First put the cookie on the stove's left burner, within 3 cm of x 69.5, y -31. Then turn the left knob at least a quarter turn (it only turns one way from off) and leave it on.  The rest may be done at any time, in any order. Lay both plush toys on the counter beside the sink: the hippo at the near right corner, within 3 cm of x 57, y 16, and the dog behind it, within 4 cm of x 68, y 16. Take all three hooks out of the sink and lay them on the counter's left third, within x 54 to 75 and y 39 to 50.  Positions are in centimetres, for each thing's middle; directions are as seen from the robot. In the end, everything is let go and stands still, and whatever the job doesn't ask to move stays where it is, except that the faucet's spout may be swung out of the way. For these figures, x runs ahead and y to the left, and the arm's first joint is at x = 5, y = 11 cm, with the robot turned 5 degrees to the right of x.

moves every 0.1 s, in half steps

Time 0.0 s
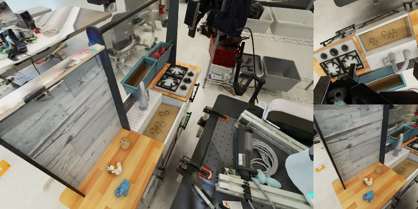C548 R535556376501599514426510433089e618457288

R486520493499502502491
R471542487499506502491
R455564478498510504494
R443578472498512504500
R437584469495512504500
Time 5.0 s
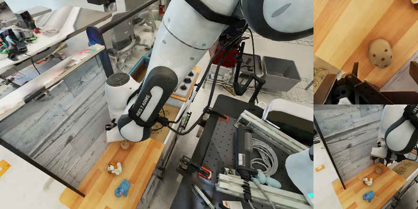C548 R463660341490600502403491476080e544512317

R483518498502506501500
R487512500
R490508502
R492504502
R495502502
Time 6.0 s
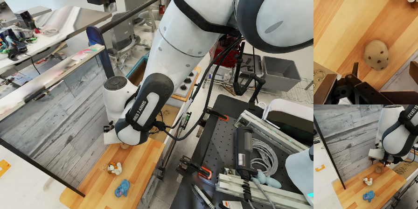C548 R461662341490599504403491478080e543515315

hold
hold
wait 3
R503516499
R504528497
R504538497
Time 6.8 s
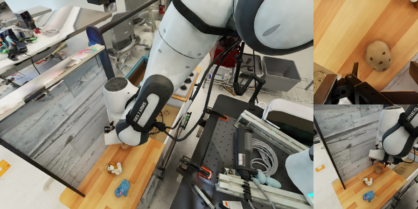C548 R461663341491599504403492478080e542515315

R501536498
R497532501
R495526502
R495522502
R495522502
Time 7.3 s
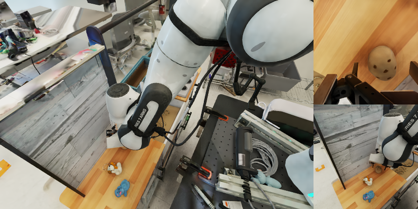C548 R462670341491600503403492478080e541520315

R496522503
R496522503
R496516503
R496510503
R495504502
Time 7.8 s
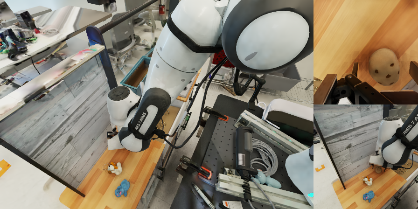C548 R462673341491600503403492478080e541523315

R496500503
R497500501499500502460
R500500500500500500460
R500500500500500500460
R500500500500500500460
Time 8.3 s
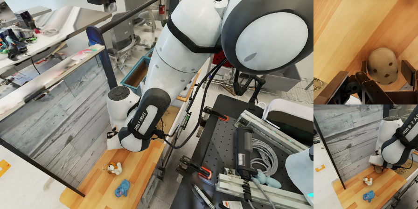C548 R461673341490599504403491479053e541523316

R500500500500500500460
R500500500500500500460
R500500500500500500461
R500500500500500500463
R500500500500500500463
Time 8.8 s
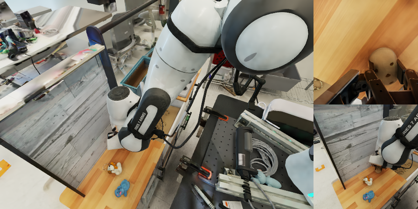C548 R461673341490599504403491479037e541523316

R500500500500500500463
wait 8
R507476499
R513452500
R547424518503502499490
R582402534
R605410545
R616424546
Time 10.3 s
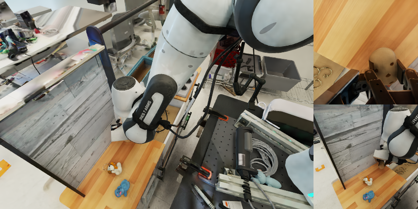C548 R466665346489599506402491480037e543515316

R617442544499500497490
R594458527
R589468524
R588474526
R592476535
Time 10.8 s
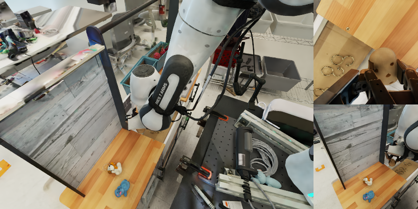C548 R482660356490599507402491482037e549506322

R578476528
R578476532499496497490
R577476534
R580478540
R569478532500496500490
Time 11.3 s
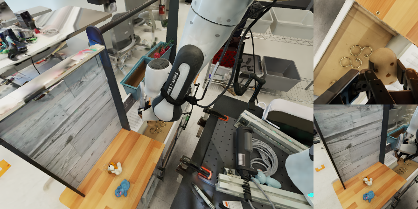C548 R495659366491599507402492483036e554503328

R570480539
R568480543
R571480549500496500490
R559480538
R554480542
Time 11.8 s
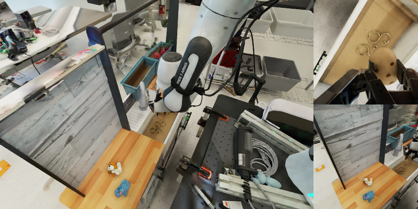C548 R506659377491599509401493485036e560502334

R552480548
R551480557498494499490
R542482545
R536482551
R531484557498496499490
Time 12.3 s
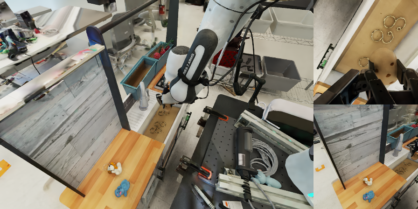C548 R515658389491599510401493485036e565502340

R532486569
R527490555
R523494560496496498490
R519498567496496498490
R516502576496496498490
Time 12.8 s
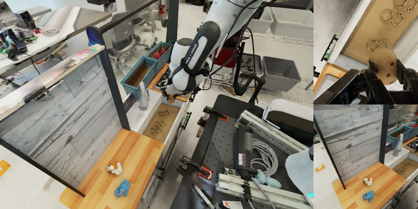C548 R520656403491599511401493486036e570503345

R512502563496494498490
R509504568496494498490
R505504573496494498490
R503504583496496498490
R500504568496496498490
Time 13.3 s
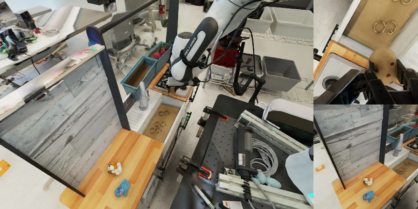C548 R522656416492599512401493486036e574506350

R500504572496496498490
R496506575496496498490
R495506586496496498490
R496506572496496498490
R496508577
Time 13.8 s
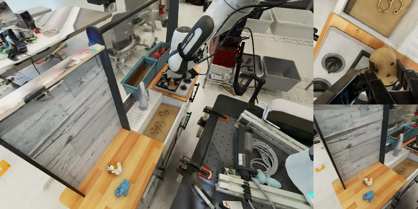C548 R523656431492599513401494487036e576514354

R495512581
R495512590
R496512575
R497518571
R496522563497498501490
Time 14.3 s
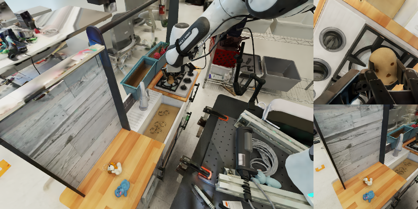C548 R523658445493599513401495486036e577523358

R494524558
R496522550
R497520544
R497516535
R499514524
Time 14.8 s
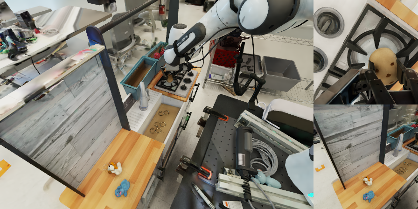C548 R522661453493599514401495486036e577533360

R501516516496500500490
R502518510
R502518508
R503520506
R503512504
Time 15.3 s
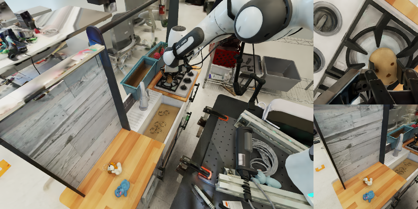C548 R521665455493599514401495487036e577538360

R504506502
R504502502496500500526
R504500502497500501526
R504500502497500501526
R504500500497500501519
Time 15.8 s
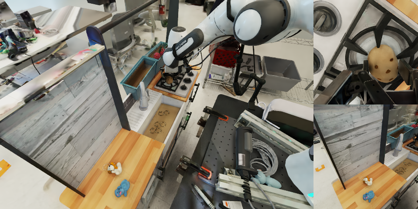C548 R521665455493599514401495487052e577540360

R504498500497500501510
R504498500
hold
hold
hold
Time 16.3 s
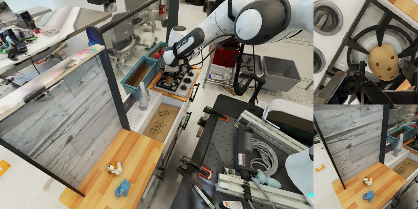C548 R522665455493599512401495487062e578539360

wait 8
R502480496498506499500
R504458493496512498500
R528446477492524498493
R553440460488534496493
R556452459489530494495
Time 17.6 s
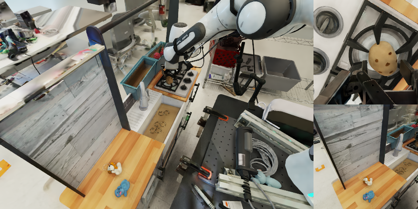C548 R523661455493599511400494494055e578536360

R575464449489528494500
R585476441489528494500
R596482433491528495500
R575484447495522497500
R567490450496524498500
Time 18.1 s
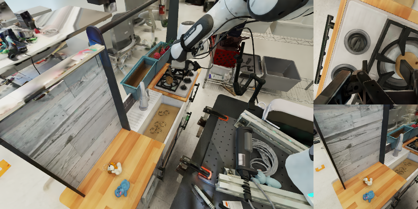C548 R536660447497600504400497508055e581525360

R558496454496526498500
R555500457497526496500
R542498468499522497500
R530502477499520497500
R522506484501520498500
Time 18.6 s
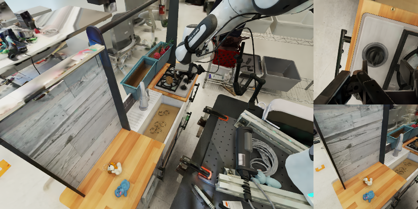C548 R543662442499600501402499519055e583521360

R517508489501520498500
R515510492501518498500
R512510495501514498500
R508512498501514498500
R507516499501512498500
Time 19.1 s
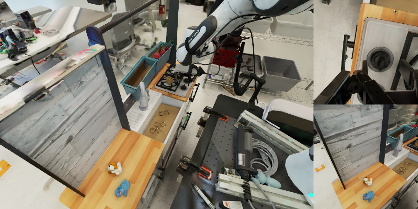C548 R545664440499600499403499525055e583522360

R506518501501512498500
R504518505503512499500
R502512508503510499500
R502506510504508497500
R502502510504508497500
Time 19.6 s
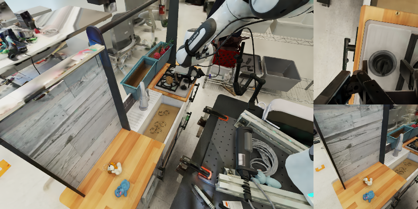C548 R545667439499600498404500527055e583523361

R502500510504508497500
R502500508504506497500
R503500506504506497500
R502502505503506499500
hold
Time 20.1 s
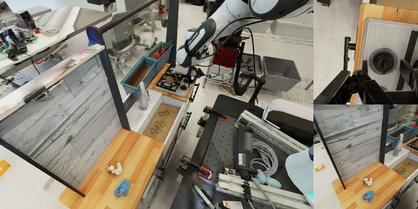C548 R545667440500600499404500529055e582524361

hold
hold
hold
hold
hold
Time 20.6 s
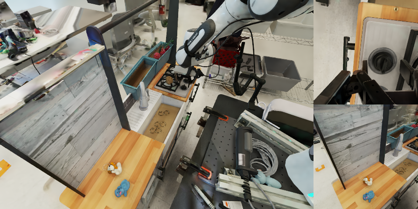C548 R545667440500600500405500531055e582524361

hold
hold
R501498498500498500460
R501498498500498500460
R501498498500498500460
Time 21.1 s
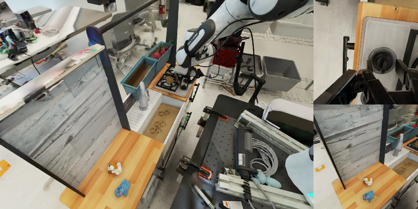C548 R545667441500600500405500531037e582524361

R501498498500498500460
R501498498500498500467
R501498498500498500477
R502500496498498499486
R503500495498498499492
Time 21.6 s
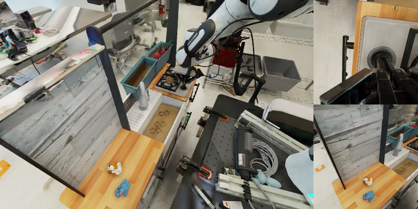C548 R545667441500600500405499531008e582524361

R503500495498498499492
R502500496498498499492
R503500495
R502500496
R502500496
R503500495
R503500495498472499492
R502500496498446499492
R502500496498406499492
R502500496498376499492
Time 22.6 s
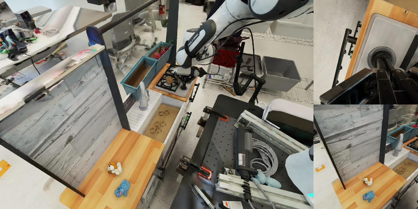C548 R545667441501600501400501502008e583524361

R502500496497356501492
R502500496497348501492
R502500496497344501492
R500500496496344500492
R500500496496356500492
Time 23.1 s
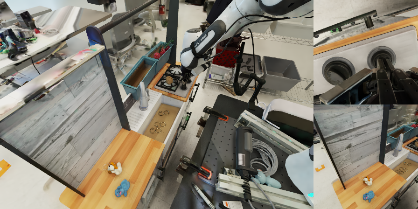C548 R545667441500600502433501426008e590524364

R500500496496370500492
R501500494496402500492
R501500494496430500492
R501500494496458498492
R501500494496476498492
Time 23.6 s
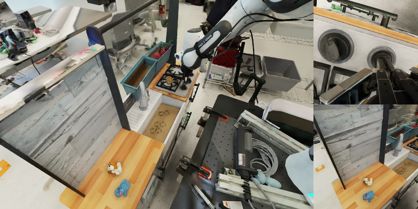C548 R545667441499600502487501401008e595525366

R501500494496486498534
R501500494496492500534
R501500494496494500533
R503500499496496498524
R506498506498498499515
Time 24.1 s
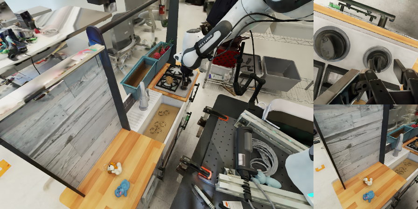C548 R545667439500600499492499400039e595526366

R504498509500500500506
R501496507
R498498504
hold
hold
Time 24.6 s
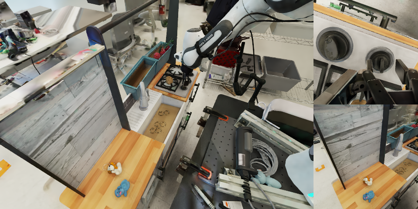C548 R545667440500600499492499400042e596526366

hold
hold
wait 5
R498486495501502498481
R497474489500506496481
R477472467500508496485
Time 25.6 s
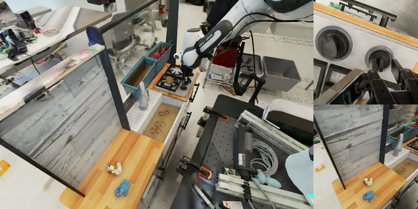C548 R544666440500600499491499400026e595526366

R458472446499510493494
R464476445499508493500
R458480430498508495500
R456486420498508495500
R457486418500510496500
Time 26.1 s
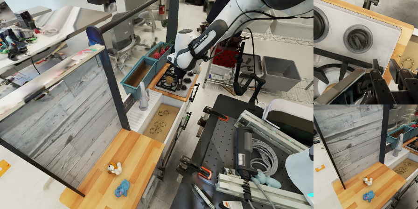C548 R535665432501600498488499401023e590523364

R454488419501510494500
R454490421503512495500
R452492425503512495500
R453508430505514496500
R458524435506514494500
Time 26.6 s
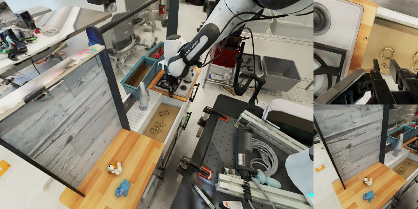C548 R523666418505600497484497401023e582521360

R461536441505516496500
R469556452505516496500
R474576464504516497500
R478588477504514497500
R482568491503512499500
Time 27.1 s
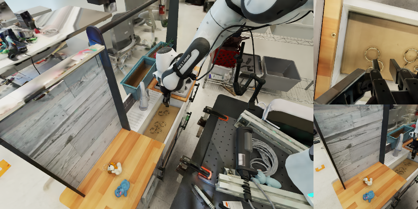C548 R517677406510599497477499403023e573527357

R486566501504512502500
R486558509504510502500
R488554510504510502500
R489552508504510502500
R490546506504510502500
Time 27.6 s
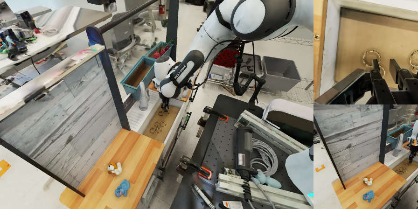C548 R516687406511599496474499403023e571537356

R490534506504508502500
R492528507504508502500
R492524507504508502500
R494522508502508501500
R494524506502506501500
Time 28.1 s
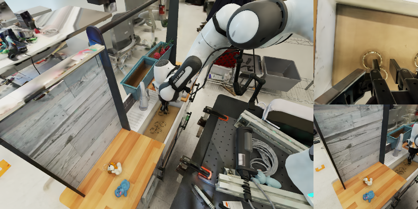C548 R516692406510599497472500404023e570542356

R495524504502506501500
R498520504502506501500
R498514504
R498508504
R498504504
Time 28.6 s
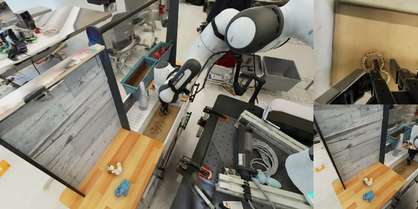C548 R516694406510599497472500404023e570545355

R496502503
hold
hold
hold
hold
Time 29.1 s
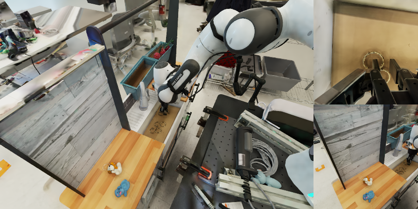C548 R515694406511599497470500405023e569545355

hold
hold
hold
hold
hold
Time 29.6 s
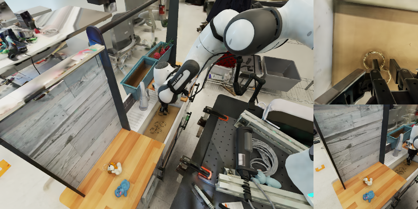C548 R515695407510599497470501405023e569545355

hold
R503500499
R504500502
R504504502
R504510502
R504514502
R502516501
R501518503
R499518502
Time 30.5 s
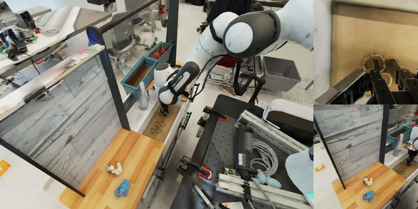C548 R516696406510599497470500405023e569546355

R498512504
R498508504
R498506504
R499504502
R500504500
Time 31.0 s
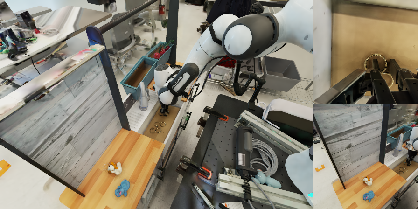C548 R516697407510599498469501405023e569548354

R501504498
R501504498
R501504498
R501504498
R501504498
R502504496
R502504496
R502504496498498499477
R502504496498498499476
R502504496498498499480
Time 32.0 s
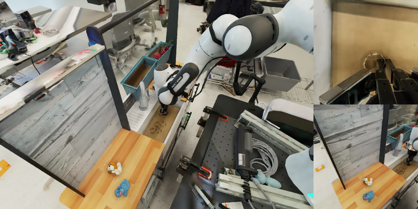C548 R515697407510600498469501405011e569548354

R504504497498498499489
R505504498498498499493
R505504498498498499493
R505504498498498499493
R505504498
R505504498
R505504498
R505504498
R505504498
R505504498
R505504498
R505504498
R505504498
R505504498
R505504498
R505504498
R508480493
R512456490498500499493
R516412479500502500493
R520368470499502502493
R521334452499504502493
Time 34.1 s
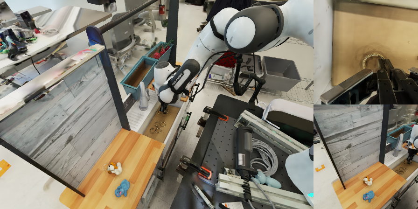C548 R514691407508600498470501405007e569541355

R526358455
R527352440497506501493
R519356417496508503493
R510350396497508505493
R509380410498506504493
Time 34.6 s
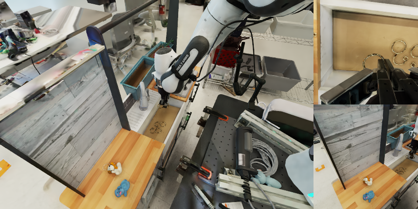C548 R513672401506600498468500405007e570521353

R506398408499506502493
R501416408499506502493
R492426400499506502493
R494438418
R488448417502506501493
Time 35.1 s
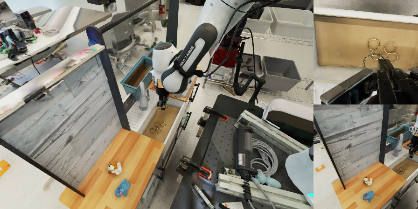C548 R509660386504600497466499406007e570507347

R481454415502506501493
R475460405502506501493
R484464424
R480466422502504501493
R476468422
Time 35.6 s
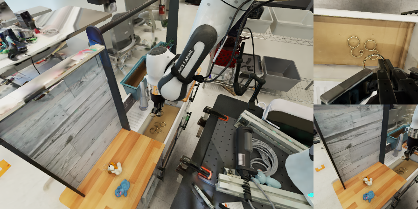C548 R503658372503600497465498406007e566504342

R471470414503506504493
R478470430
R478472427
R476470426
R469472418502504501493
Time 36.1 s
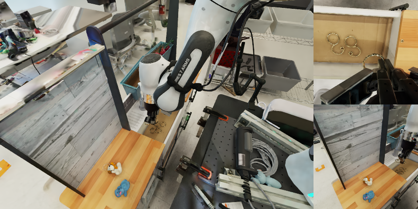C548 R495658360501600497463498407007e561503337

R477472433
R474472430502504501493
R472472429504506502493
R464472422504506502493
R475474437
